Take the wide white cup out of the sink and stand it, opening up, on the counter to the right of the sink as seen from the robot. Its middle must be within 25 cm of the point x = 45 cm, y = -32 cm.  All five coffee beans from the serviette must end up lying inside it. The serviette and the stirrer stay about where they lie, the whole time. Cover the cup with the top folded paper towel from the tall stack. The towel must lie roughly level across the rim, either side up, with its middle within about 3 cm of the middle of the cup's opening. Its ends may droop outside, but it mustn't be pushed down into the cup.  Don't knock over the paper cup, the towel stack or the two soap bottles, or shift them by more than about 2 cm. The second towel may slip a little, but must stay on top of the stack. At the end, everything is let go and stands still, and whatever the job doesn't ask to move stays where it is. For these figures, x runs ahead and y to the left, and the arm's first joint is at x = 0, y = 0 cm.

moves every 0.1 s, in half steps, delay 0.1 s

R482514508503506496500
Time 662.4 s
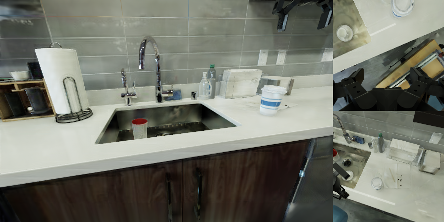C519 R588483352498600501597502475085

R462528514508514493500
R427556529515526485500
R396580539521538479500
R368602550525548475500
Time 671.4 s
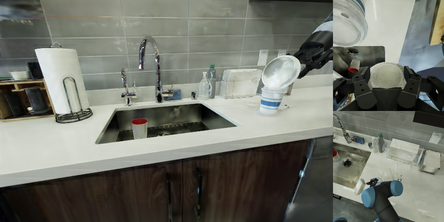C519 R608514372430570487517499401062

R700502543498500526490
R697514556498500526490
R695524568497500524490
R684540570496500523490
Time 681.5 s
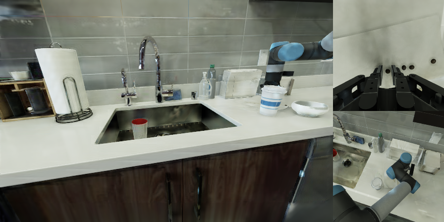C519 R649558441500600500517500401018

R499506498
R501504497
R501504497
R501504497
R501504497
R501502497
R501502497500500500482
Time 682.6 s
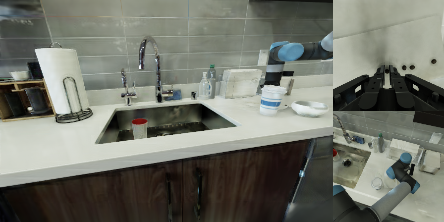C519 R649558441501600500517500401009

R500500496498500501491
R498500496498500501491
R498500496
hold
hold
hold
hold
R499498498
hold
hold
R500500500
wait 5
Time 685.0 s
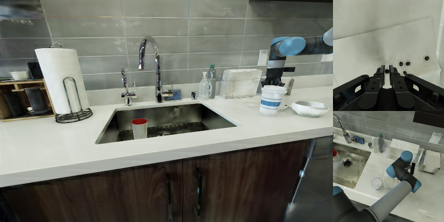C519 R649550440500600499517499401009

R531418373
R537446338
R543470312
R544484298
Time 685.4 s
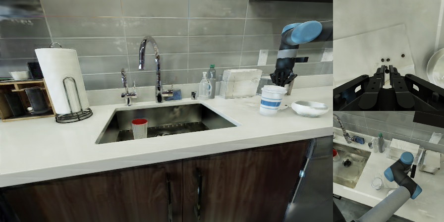C519 R653540427500600499517499401009

R543500305
R540514316
R531542357
R522568394
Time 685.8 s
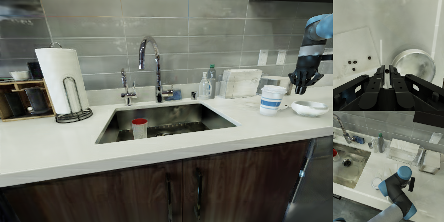C519 R658539404500600499517499401009

R513578433
R507580462
R503558480
R501538490
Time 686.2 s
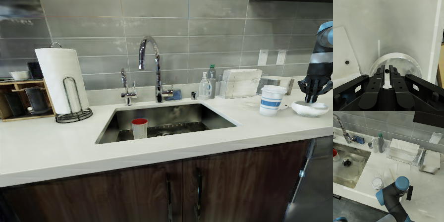C519 R660548394500600499517499401009

R500522496
R501510497
R501506497
hold
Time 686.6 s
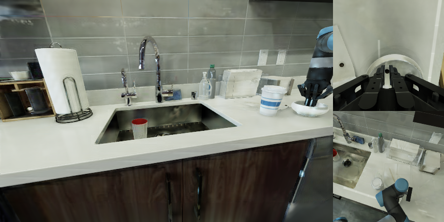C519 R660552393500600499517500401009

hold
hold
hold
hold
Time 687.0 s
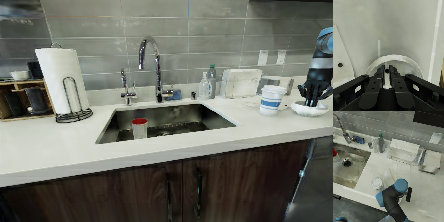C519 R660552393500600500517500401009

hold
R500496500502500499514
R500496500502500499509
R500496500502500499509
R500498500502500499509
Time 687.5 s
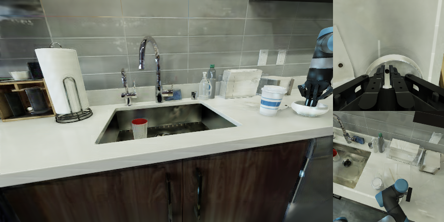C519 R661552393500600500517500401013

R500478500
R498458501
R496432514
R495412528
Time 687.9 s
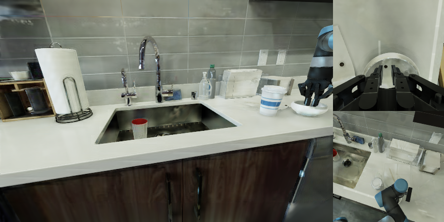C519 R660550393501600500517500401018

R488424570
R482442608
R477480629
R474512640
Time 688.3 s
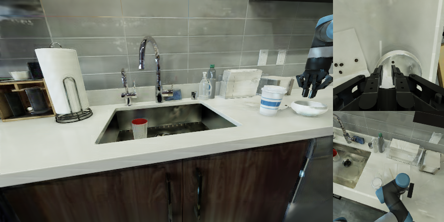C519 R660541399501600501517501401018

R477544624
R480568605
R485572577
R489572554
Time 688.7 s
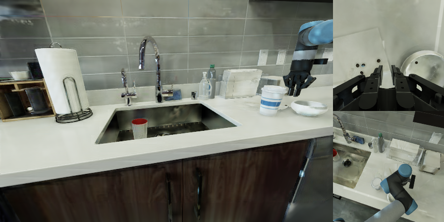C519 R657544414501600501517501401018

R492554534
R494536522
R496522514
R498512508
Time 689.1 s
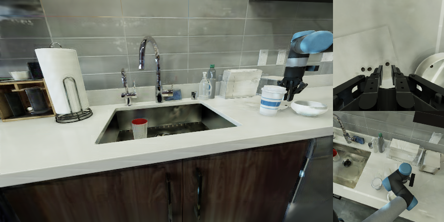C519 R656551419501600501517501401018

R498508505
R497504504
R497504504
hold
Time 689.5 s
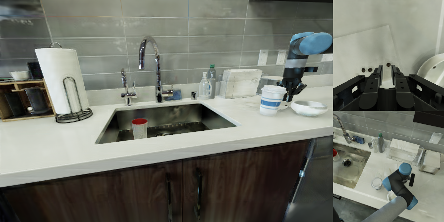C519 R656552419501600501517500401018

hold
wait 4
R508510498500494500500
R515520494500486500500
R517526493500486500500
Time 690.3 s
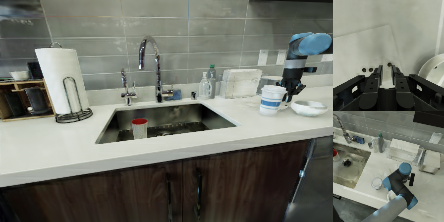C519 R656552420501600501518500402018

R516532491498486501500
R512528493498492501500
R508524493
R504518495
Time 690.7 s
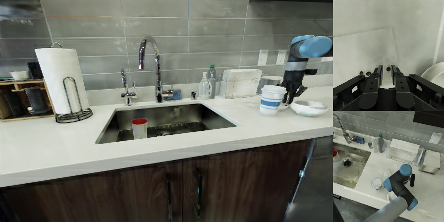C519 R658555420501600501523500403018

R503514496
R503512496
R503510496
R502508495
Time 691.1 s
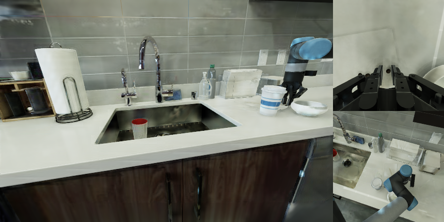C519 R658557420501600500524500403018

R502506495
R500506496
R500504496
R501502497501500502482
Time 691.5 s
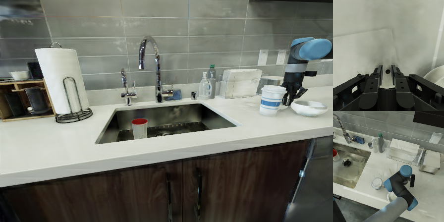C519 R658557419500600500523500403018

R501502497501500502482
R500500500500500500482
hold
R500498500500500500492
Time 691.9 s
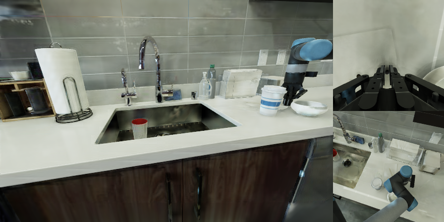C519 R658558419500600500523500403008

R500498500500500500491
R498498501500500500491
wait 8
R498478501
R498456501
R499422494
R498392488
R494388460
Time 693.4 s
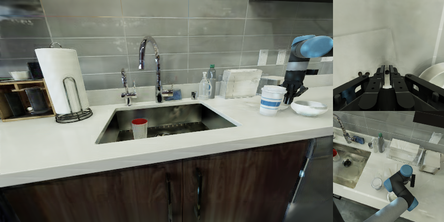C519 R658554418500600500523500403009

R490390432
R483418391
R478444357
R476480349
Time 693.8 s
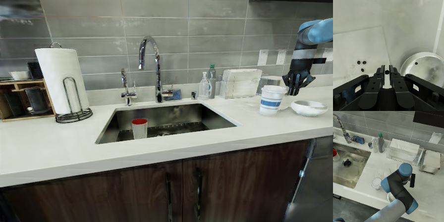C519 R657541411500600500523500403009

R477508351
R482544384
R488570415
R492578448
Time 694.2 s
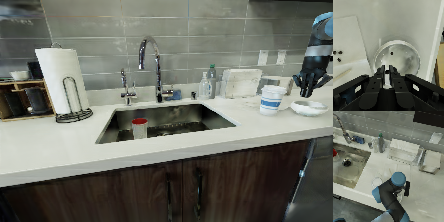C519 R654541394500600500524500403009

R497578470
R499558485
R501538493
R501522497
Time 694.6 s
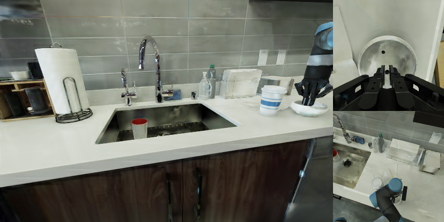C519 R653550390500600500524500403009

R501512497
R502508499
R502504499
R502504499
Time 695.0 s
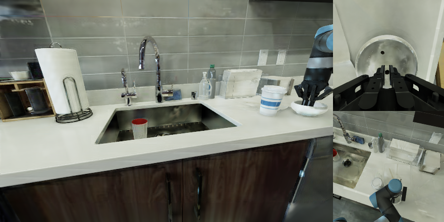C519 R653551389500600500523500403009

hold
hold
hold
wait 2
R500498500500500500514
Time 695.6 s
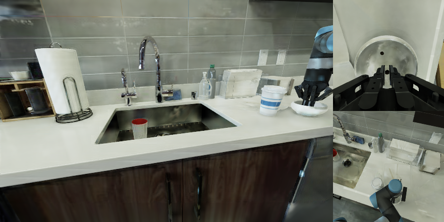C519 R653552389500600500523500403009

R500498500500500500509
R500498500500500500509
R500498500500500500509
R500472500
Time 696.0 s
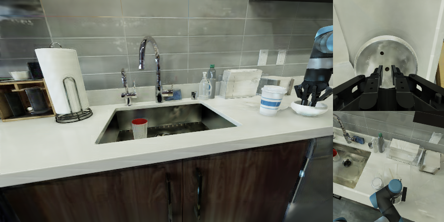C519 R653552389500600500523500403018

R501448502
R501424518500484500500
R500408534500468500500
R498422563502446499500
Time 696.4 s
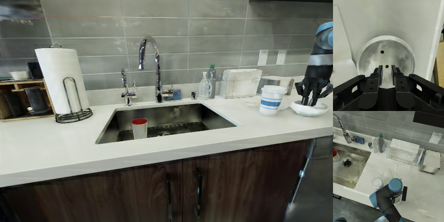C519 R653548389500600500525500403018

R495440587502426499500
R493464611502408499500
R493482627502396499500
R491494637500388500500
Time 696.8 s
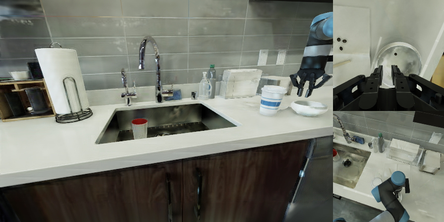C519 R653540398500600500550500414018

R490502640500384500500
R490514636500388500500
R490524627500394500500
R491546612500414500500
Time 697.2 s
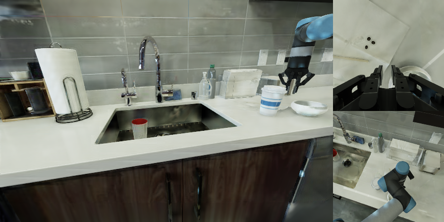C519 R653540415500600500584500446018

R491564601500430500500
R492572577500454500500
R494574560502472499500
R496556539502484499500
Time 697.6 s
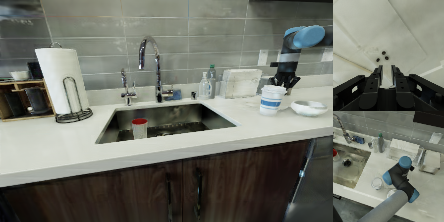C519 R652546426500600500596500474018

R497538524502492499500
R496522514
R498512508
R496506505
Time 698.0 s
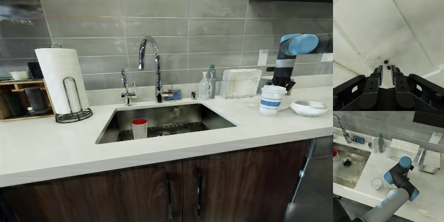C519 R652551430500600501598500478018

R497504504
R496502502
hold
hold
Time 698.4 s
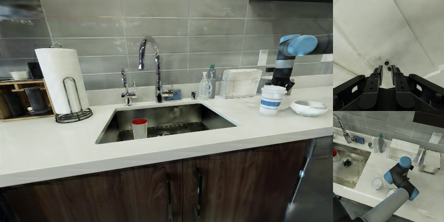C519 R651552430500600501598500479018

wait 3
R503510510
R506520519
R505526522
R505530522
R504524516
R504520511
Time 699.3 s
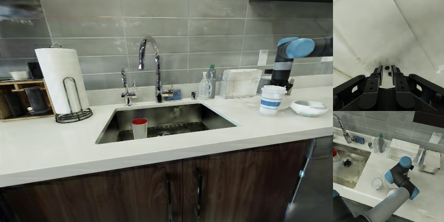C519 R652555432500600500598500479018

R502514508
R500510504
R502506504
hold
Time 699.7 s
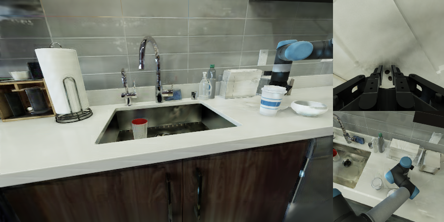C519 R652557433500600501598500479018

hold
hold
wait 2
R500500500500500500482
R500500500500500500482
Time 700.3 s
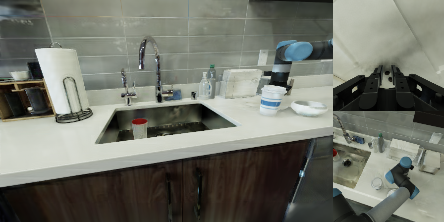C519 R652558434500600501598500479018

R500500500500500500482
hold
R500500500500500500491
R500500500500500500491
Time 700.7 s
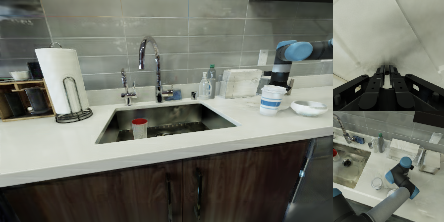C519 R652558434500600501598500479009

R500500500500500500491
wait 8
R500474500
R500448500
R502410487
R504378475
R511382432
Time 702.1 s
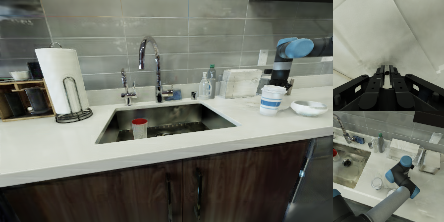C519 R652553433500600500598500479009

R519396394
R526426349
R530454314
R532482302
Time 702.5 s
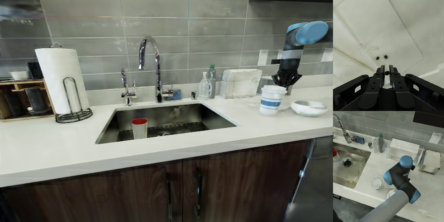C519 R654541423500600500598500479009

R530502298
R524538336
R517566374
R510580419
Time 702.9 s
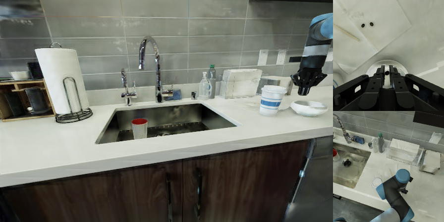C519 R658540400500600500598500479009

R505584451
R502564474
R499542487
R501524493
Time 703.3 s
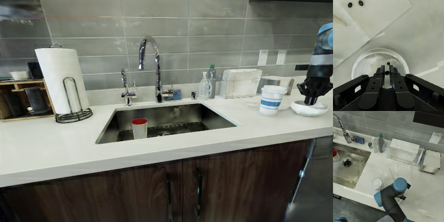C519 R659549393500600501598500479009

R500514496
R501508497
R501504497
hold
